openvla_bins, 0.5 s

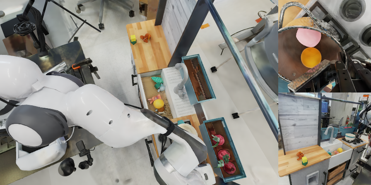R 210 331 730, 20 13 97, -85 -48 23, 7. Camera 883, 0 -32 -95

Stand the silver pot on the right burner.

125 129 134 128 128 128 8
